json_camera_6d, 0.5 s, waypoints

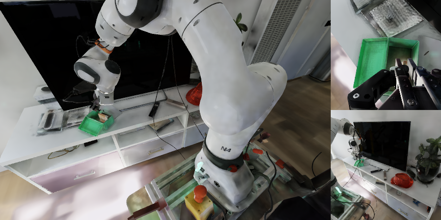R -405 -10 840, -53 49 69, 30 -65 70, 16. Camera 898, 0 -73 -68
{"arm": {"position": [-0.405, -0.010, 0.840], "rotation": [-0.791, -0.579, -0.199, 0.301, -0.651, 0.697], "gripper": 0.016}}

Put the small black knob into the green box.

{"arm": {"position": [-0.446, 0.001, 0.883], "rotation": [-0.791, -0.597, -0.135, 0.361, -0.633, 0.685], "gripper": 0.000}}
